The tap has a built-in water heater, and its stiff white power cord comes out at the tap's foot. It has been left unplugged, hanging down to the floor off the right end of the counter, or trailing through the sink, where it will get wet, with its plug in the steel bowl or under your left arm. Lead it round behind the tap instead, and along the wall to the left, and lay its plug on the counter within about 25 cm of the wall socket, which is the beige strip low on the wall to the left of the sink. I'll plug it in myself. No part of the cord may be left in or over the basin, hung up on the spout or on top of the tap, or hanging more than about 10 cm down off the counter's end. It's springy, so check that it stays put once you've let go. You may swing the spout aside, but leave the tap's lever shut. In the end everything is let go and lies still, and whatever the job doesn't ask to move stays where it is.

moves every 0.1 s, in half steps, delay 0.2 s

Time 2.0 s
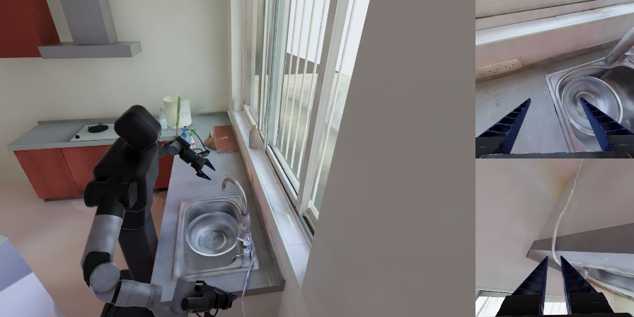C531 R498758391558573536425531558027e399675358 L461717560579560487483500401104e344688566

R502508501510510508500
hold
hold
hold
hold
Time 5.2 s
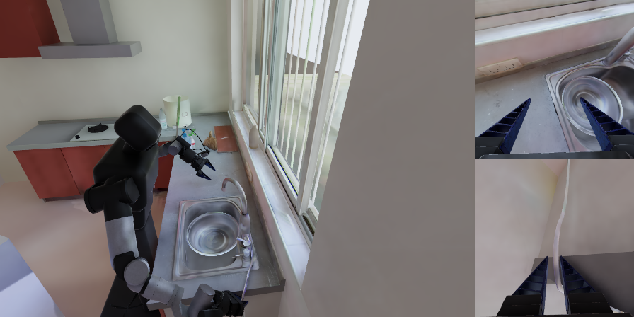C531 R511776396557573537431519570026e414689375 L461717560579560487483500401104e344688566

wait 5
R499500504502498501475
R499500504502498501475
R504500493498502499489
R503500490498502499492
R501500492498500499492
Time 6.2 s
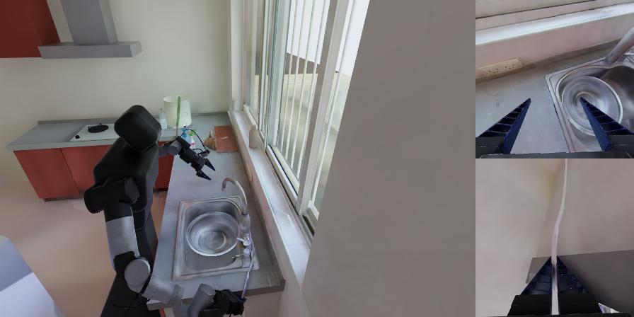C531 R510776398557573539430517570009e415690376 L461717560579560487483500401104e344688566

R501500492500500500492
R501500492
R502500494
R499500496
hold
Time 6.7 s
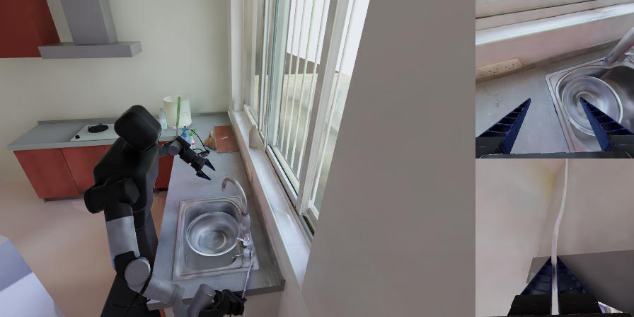C531 R510776398557573539430517569009e415690376 L461717560579560487483500401104e344688566

hold
hold
hold
R498484499492494491492
R497468501485488482492
R498448506479480474492
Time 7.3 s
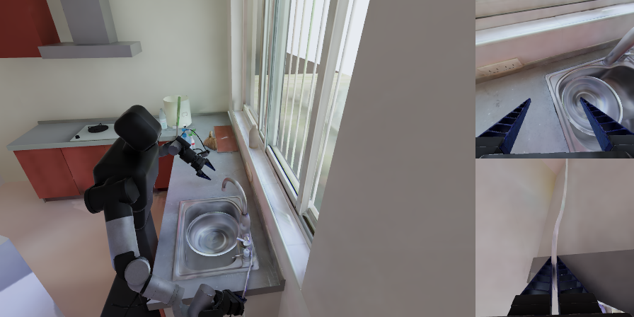C531 R511775397558572538430519569009e414689375 L461717560579560487483500401104e344688566

R496432511475474467492
R497426516472474462492
R496428520474474462492
R498424527475476460492
R500420525476478458492
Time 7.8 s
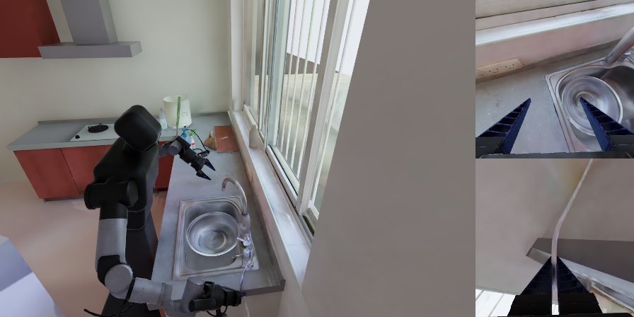C531 R510761397570563534429553547009e402687368 L461717560579560487483500401104e344688566

R500420534481482456492
R501418536486488453492
R502418540489492450492
R505416542491494449492
R505418542496498448492
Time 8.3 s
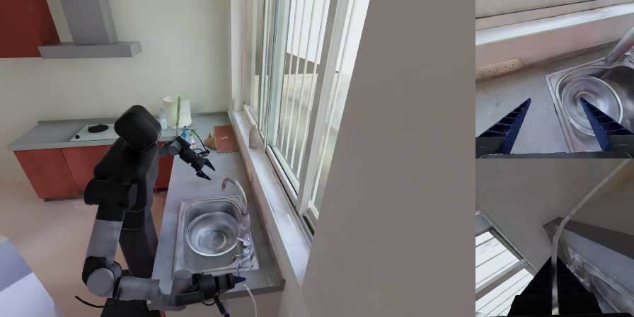C531 R510743401584543535449583522009e389691370 L461717560579560487483500401104e344688566

R507416542498500447492
R507418544500500448492
R509418545498500447492
R508424540499500451492
R507428538500500454492e533510542
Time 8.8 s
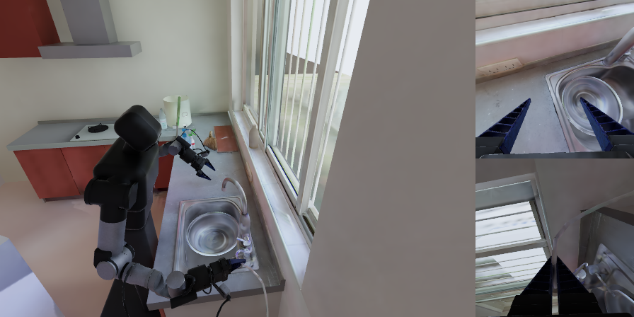C531 R511722411594498534498599512009e383706397 L461717560579560487483500401104e344688566

R507442530501500465492e526504517
R503460528503498478491
R501472521502496486491
R502482513502496494491
R501486509
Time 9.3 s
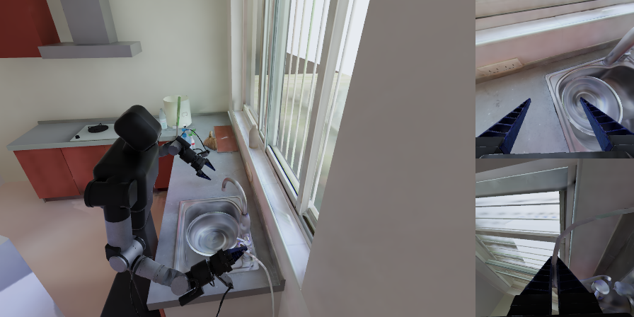C531 R512710417590472533527596509010e389709406 L461717560579560487483500401104e344688566

R501484511
R500484513
R499484510
R499488508
R500492506
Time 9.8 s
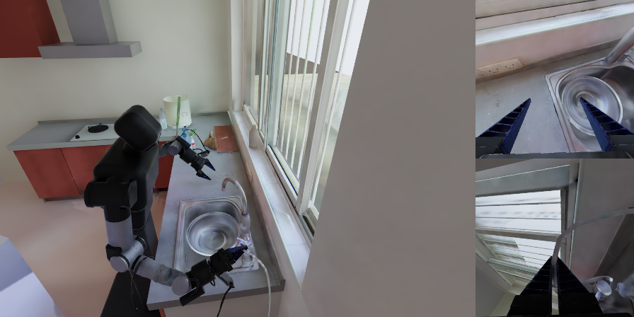C531 R512710417590471534527596509010e390709406 L461717560579560487483500401104e344688566

R501494504
R501496503
hold
hold
hold
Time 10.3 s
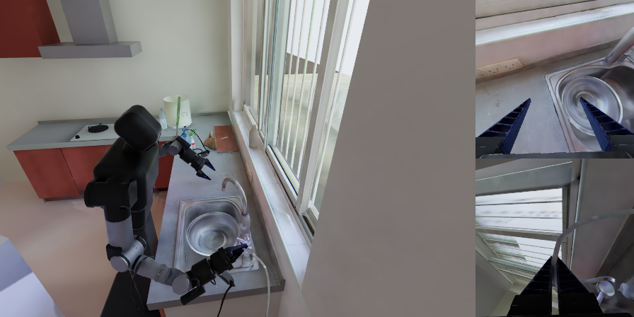C531 R512709418589470535528595510010e390709407 L461717560579560487483500401104e344688566

hold
hold
hold
hold
hold
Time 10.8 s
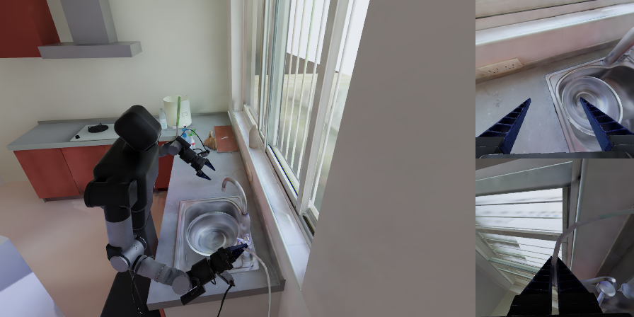C531 R512708418589470535528595510010e390709407 L461717560579560487483500401104e344688566

hold
R532482510506504487491
R565464519510510476491
R582458527512510475491
R581462522512508475491e616472519
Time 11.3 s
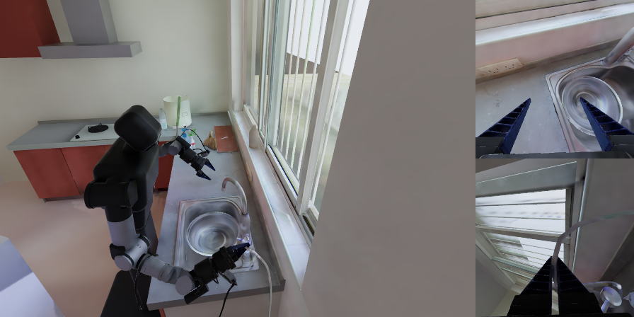C531 R516706419587463532535593511010e395709409 L461717560579560487483500401104e344688566

R548478514507504485491e570480504
R516496503
R499504496
R499502496
hold
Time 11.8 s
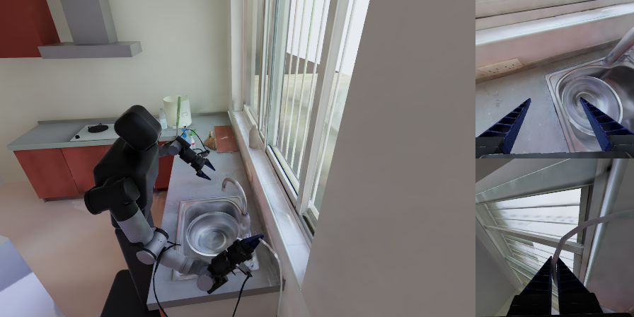C531 R529699424583449525548586515011e413705414 L461717560579560487483500401104e344688566

hold
hold
hold
hold
hold
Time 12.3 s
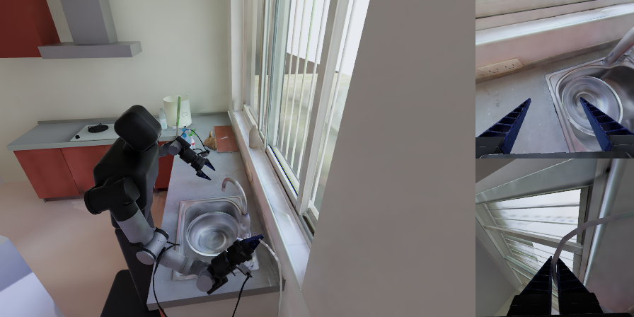C531 R528700423583450525548586515011e413705413 L461717560579560487483500401104e344688566

hold
hold
hold
hold
hold
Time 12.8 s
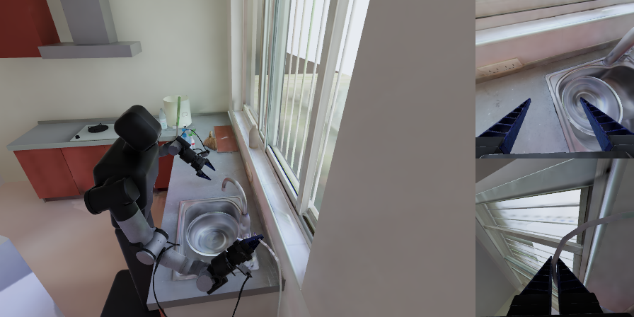C531 R528699423583450525548586515011e413705413 L461717560579560487483500401104e344688566

R508474490501502498540
R516448478502504494540
R519438475501504492531
R521436473502504492510
R519432473502506492500
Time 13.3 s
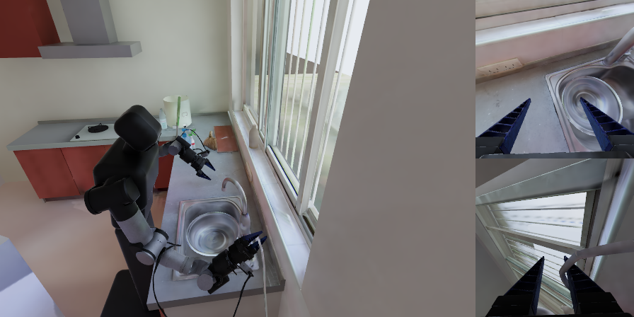C531 R530693420582448523550585514046e413705413 L461717560579560487483500401104e344688566

R518430470502506492500
R514424469501506492500
R512424468500506494500
R509414467500504494500
R507410466500504494500
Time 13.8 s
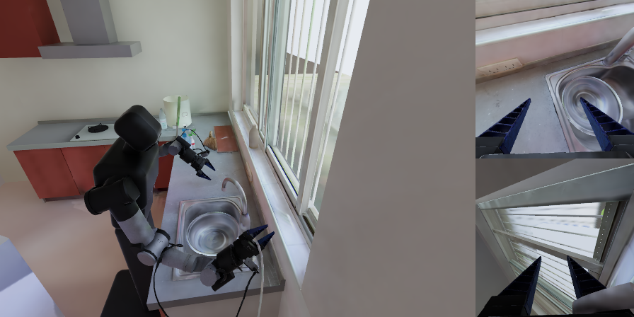C531 R535678413581444519554583513054e415704411 L461717560579560487483500401104e344688566

R502408467499506496500
R497402463499506497500e493494451
R493404468498504499500e491492443
R493404470498504499500
R495406475497504501500
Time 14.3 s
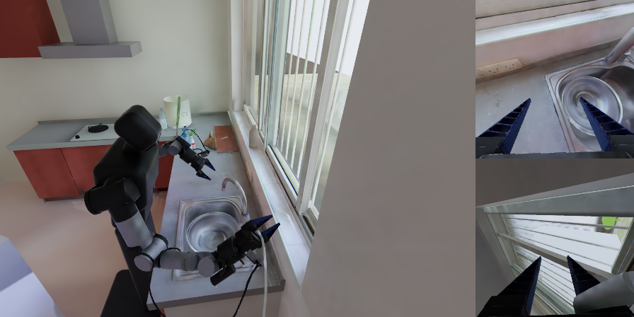C531 R537656405581443515556582511054e415703403 L461717560579560487483500401104e344688566

R496406473497504501500
R494400479
R497404482499504502500
R495396488
R497398497
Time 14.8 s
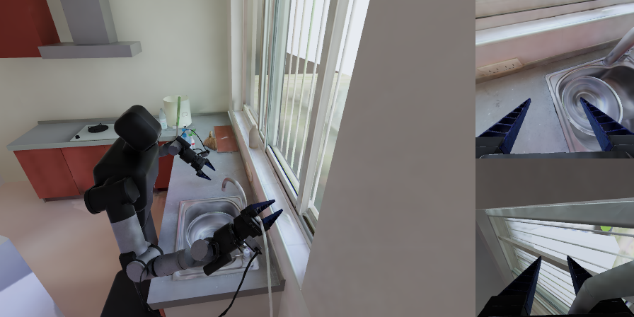C531 R536635399582445514555583509054e416698388 L461717560579560487483500401104e344688566

R497390495
R501396498497502501500
R499392502
R502392507
R506394508
